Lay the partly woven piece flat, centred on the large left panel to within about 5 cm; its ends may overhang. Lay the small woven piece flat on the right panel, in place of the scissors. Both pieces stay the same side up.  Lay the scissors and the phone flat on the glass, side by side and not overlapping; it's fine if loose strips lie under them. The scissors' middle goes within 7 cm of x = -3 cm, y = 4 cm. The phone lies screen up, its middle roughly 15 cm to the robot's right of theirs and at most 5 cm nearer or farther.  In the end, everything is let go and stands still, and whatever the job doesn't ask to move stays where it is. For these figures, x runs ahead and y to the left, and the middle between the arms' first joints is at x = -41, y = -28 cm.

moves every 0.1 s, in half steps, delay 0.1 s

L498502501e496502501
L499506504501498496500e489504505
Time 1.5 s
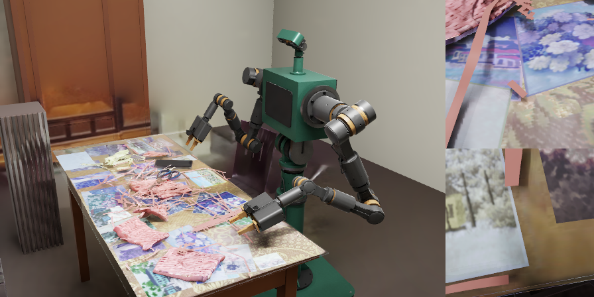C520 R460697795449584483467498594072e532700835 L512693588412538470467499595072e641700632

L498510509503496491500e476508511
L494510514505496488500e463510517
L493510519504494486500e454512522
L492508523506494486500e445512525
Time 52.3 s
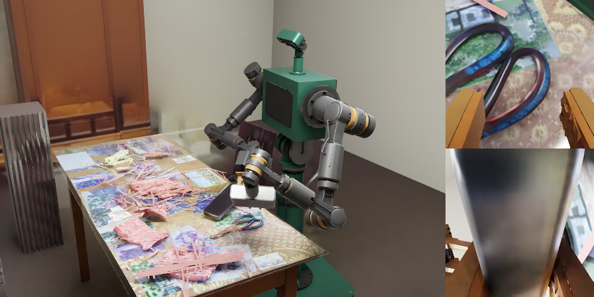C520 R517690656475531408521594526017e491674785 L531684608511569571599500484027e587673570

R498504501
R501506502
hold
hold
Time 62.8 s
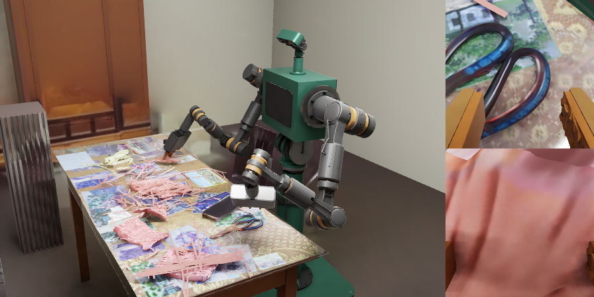C520 R434703773450586511539511591047e511694804 L531684608511569571599500484027e587673570

R522502481500496500500
R513502488
R513502488
R520502482502496499500
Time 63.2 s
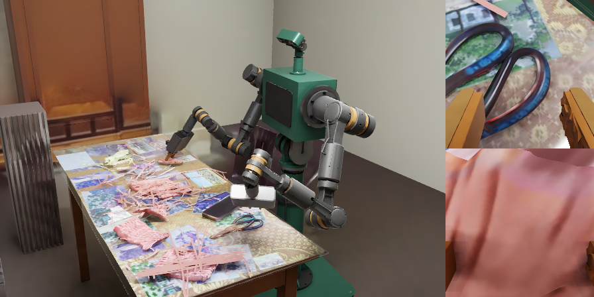C520 R437703770449586510538511592047e513695802 L531684608511569571599500484027e587673570

R523502479
R514502490
R514502490499494498500
R520502484499492498500
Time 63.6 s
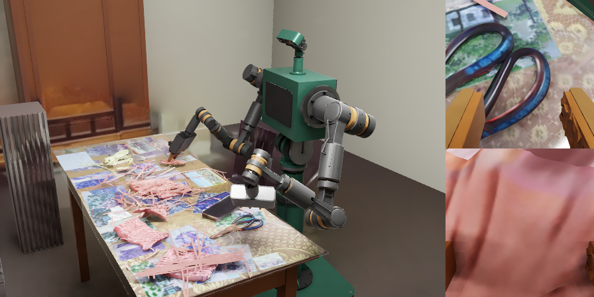C520 R441703767449585510536511593047e515695801 L531684608511569571599500484027e587673570

R524502482500492500500
R516502489
R514502492502492499500
R521502487502488499500
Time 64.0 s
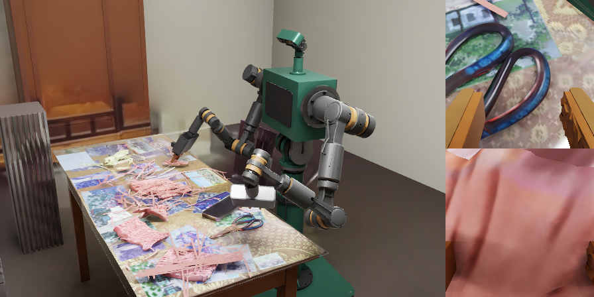C520 R444703764449585507532511594047e518696801 L531684608511569571599500484027e587673570

R525502486499486498500
R526502490499482498500
R527502494500478500500
R528502496500478500500
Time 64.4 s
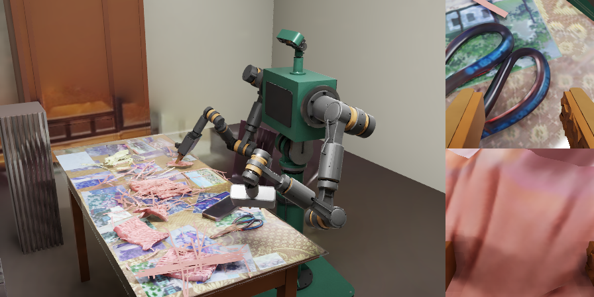C520 R450703761449586500520512597047e520697802 L531684608511569571599500484027e587673570

R518502499502488499500
R519502501502484499500
R525502501500474500500
R523502501500478500500
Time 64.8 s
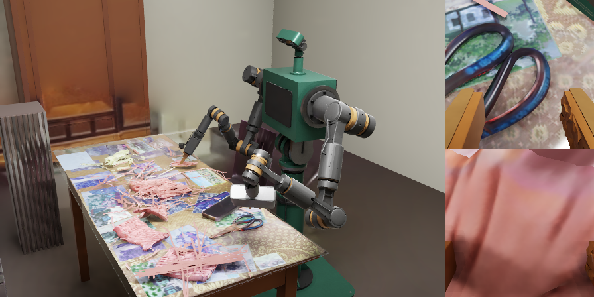C520 R454703760449586493506512599047e523698807 L531684608511569571599500484027e587673570

R526502503502478499500
R528502502502474499500
R526502505500474500500
R526502505500476500500
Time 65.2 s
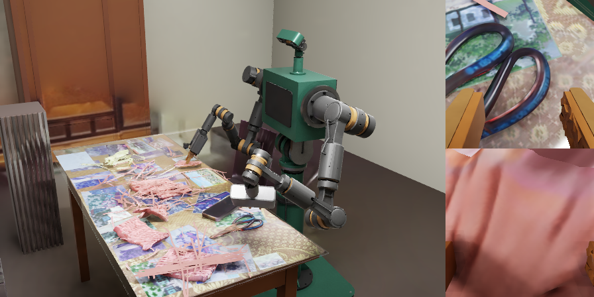C520 R460703761451586484488512599047e526700813 L531684608511569571599500484027e587673570

R526502505502476499500
R526502505502476499500
R528502502502478499500
R528502502502480499500
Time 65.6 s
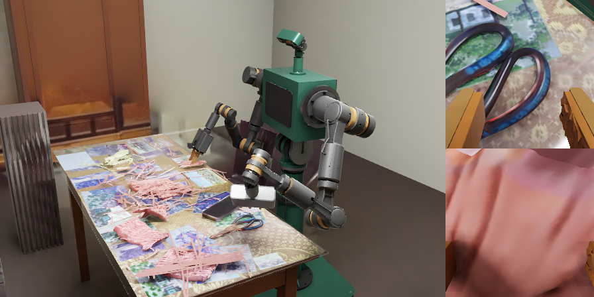C520 R465703761454586476471511595047e528700819 L531684608511569571599500484027e587673570

R528502502500480500500
R516502504500488500500
R518502503502488499500
R523502501502484499500
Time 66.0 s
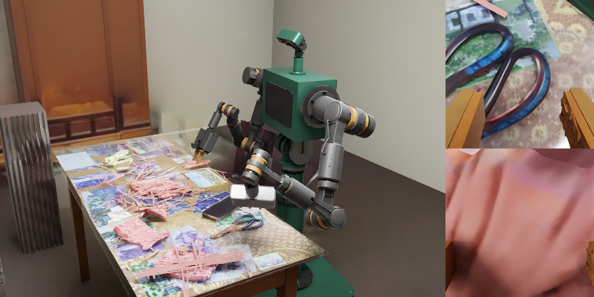C520 R470703761457586470460512591047e530700824 L531684608511569571599500484027e587673570

R521502502500484500500
R520502503500486500500
R511502503502492499500
hold
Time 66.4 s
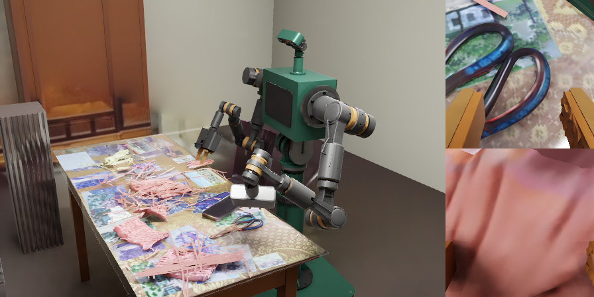C520 R474703762460585466452512587047e531700827 L531684608511569571599500484027e587673570

R500488500
R501478502
R499472498e471494488
R499470498e469494486
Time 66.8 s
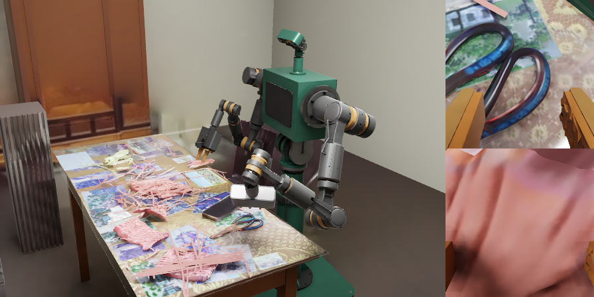C520 R475701763462587468450510586047e529700825 L531684608511569571599500484027e587673570

R498470499
R498470499
R499482498
R499496498
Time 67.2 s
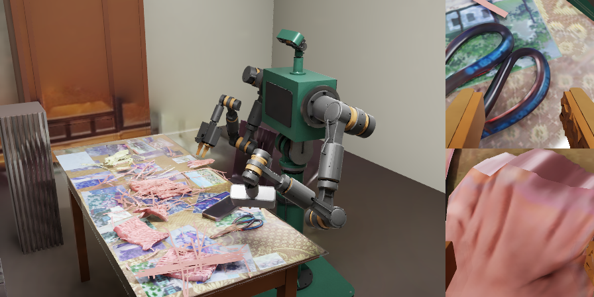C520 R475695762462587468450510586047e523699821 L531684608511569571599500484027e587673570

hold
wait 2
R505500503490512507500
R508500506481522512500
R515506510483522511500
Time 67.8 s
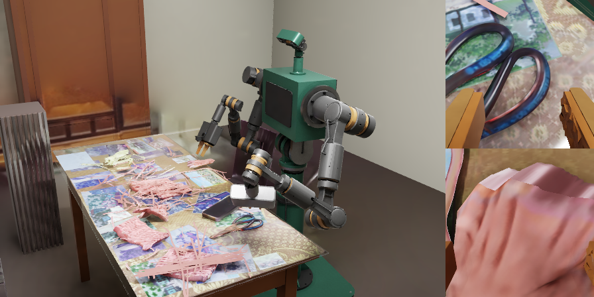C520 R475694762458584466453512588047e525699822 L531684608511569571599500484027e587673570

R515504510481524514500
R515506510481524512500
R517508509483522511500
R517506509481524512500
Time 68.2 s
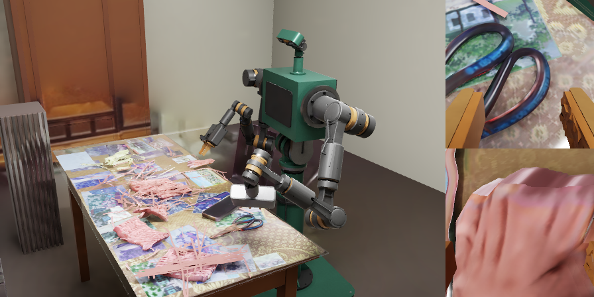C520 R477694764441572463470524593047e548700834 L531684608511569571599500484027e587673570

R518506511481524512500
R522510512479518508500
R524510512475516505500
R524510516472516504500
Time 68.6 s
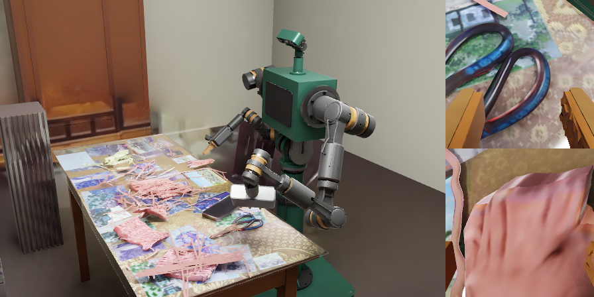C520 R480694765430560462481536592047e568695843 L531684608511569571599500484027e587673570

R524510516471514502500
R525510515471514502500
R526508517471514502500
R526510517471514502500
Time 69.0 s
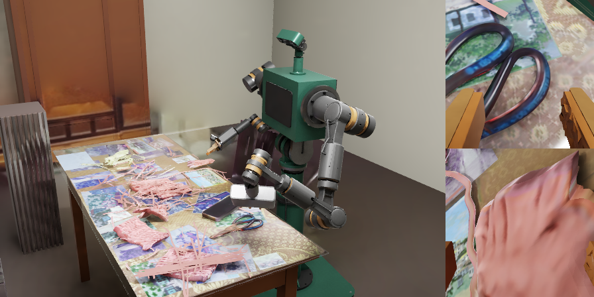C520 R484694768422546458491558581047e590681854 L531684608511569571599500484027e587673570

R524508516472514504500
R524510518471514502500
R524510518471514502500
R511506517474514504500
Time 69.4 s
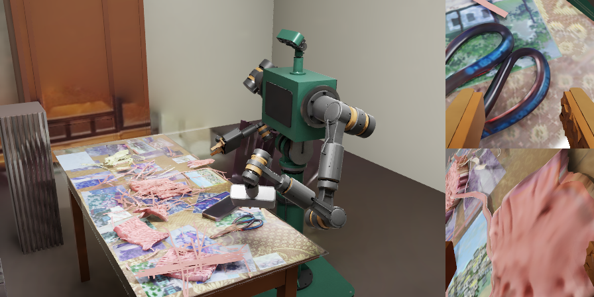C520 R489694771416533456495576565047e611666845 L531684608511569571599500484027e587673570

R508510514485512500500
R514520521482516497500
R514512513469512501500e514458363
R510514514466514499500
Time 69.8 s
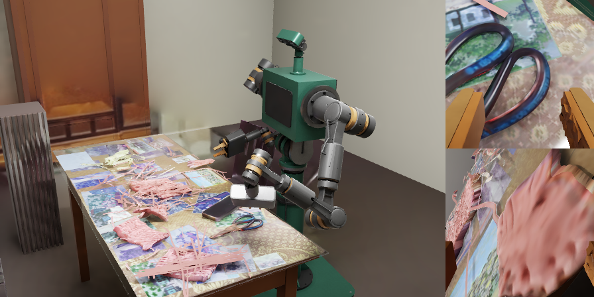C520 R492696773413524458498585552047e627652808 L531684608511569571599500484027e587673570

R507516508468506499500
R506520505466502499500
R502522501466500499500
R500524500466500498500e487532520
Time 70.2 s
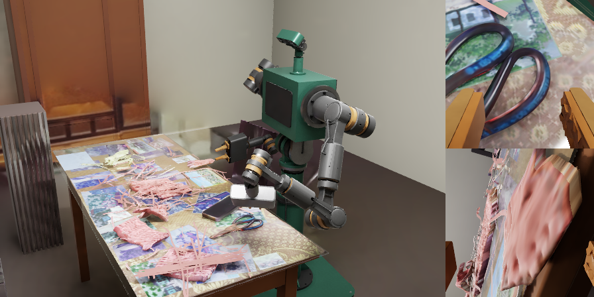C520 R494699774411514457501596528047e626653800 L531684608511569571599500484027e587673570

R498522499466500499500
R497520497466500499500
R490514495479500500500
R487510491492500500500
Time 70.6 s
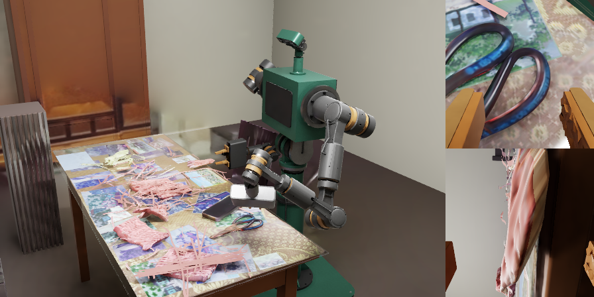C520 R493704774411504455502600504047e623659802 L531684608511569571599500484027e587673570

R488506493
R489504493
R489500493
R489500493
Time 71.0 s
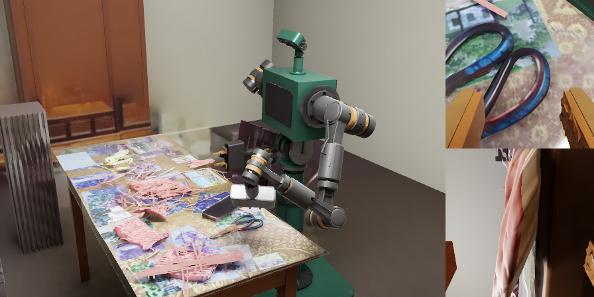C520 R491705773411502455501600502047e621662802 L531684608511569571599500484027e587673570

R490500495
R492500494e497508509
R492500494
R494498495
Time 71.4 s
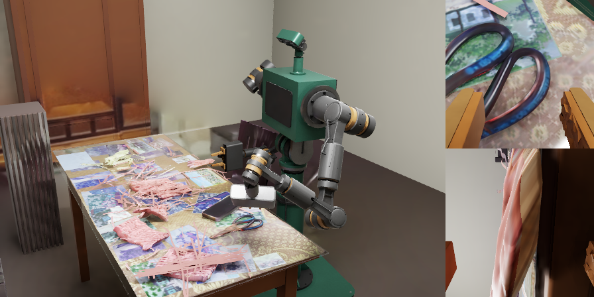C520 R489705771411502455502600502047e620664802 L531684608511569571599500484027e587673570

R495500497
R494500495
R494498495
R495500497
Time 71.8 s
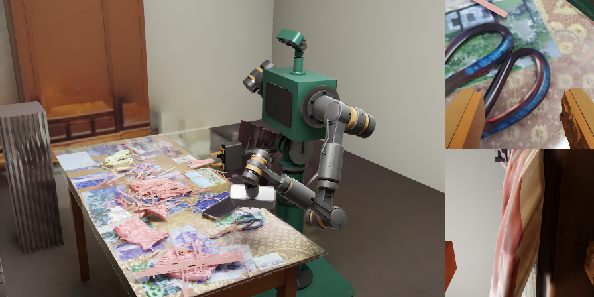C520 R488705771411502455502600502047e619665803 L531684608511569571599500484027e587673570

R495500497
R497500497
R497500497
R497500497
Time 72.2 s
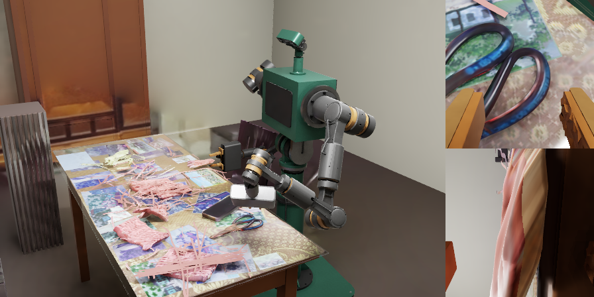C520 R487705770411502455501600502047e619665803 L531684608511569571599500484027e587673570

R495500497
R495500497
R497500497
R497500497
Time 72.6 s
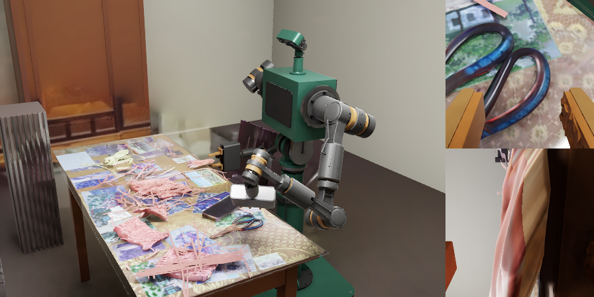C520 R486705770411502455501600502047e618666802 L531684608511569571599500484027e587673570

R495500497
R495500497
hold
hold
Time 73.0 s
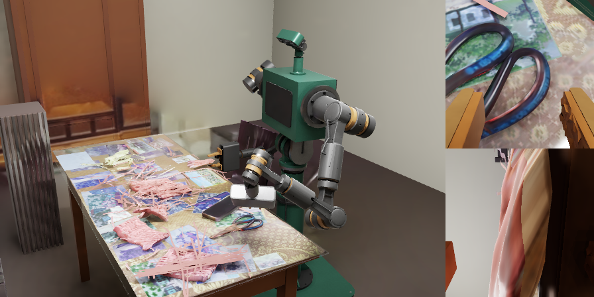C520 R485705769411502455501600502047e618667802 L531684608511569571599500484027e587673570

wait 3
R500500500499500498495
R500500500499500498495
R500500500500500500489
R500500500500500500489
